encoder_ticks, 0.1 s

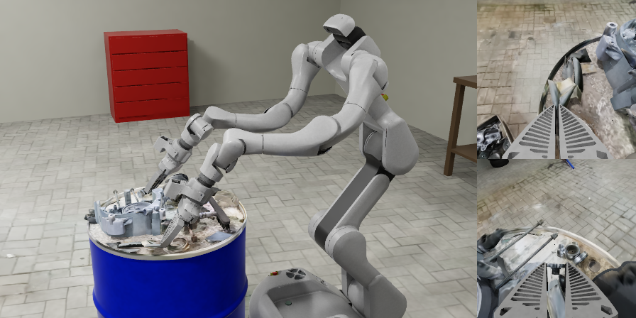R joints -21 23 8 -75 28 -40 -63, 696 -205 56, 51 -34 -79, -69 -71 -14, 33. L joints 1 30 45 -65 -65 57 19, 735 209 38, 55 -9 -83, -17 -98 0, 3. Camera 1021 1686 865, -32 -88 -34, -94 34 0
1808,2305,2143,1200,2362,1596,1334,33,2064,2391,2556,1305,1310,2694,2259,3

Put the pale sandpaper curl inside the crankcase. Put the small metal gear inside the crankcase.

1778,2284,2127,1114,2382,1495,1356,32,2057,2400,2534,1276,1285,2727,2285,1
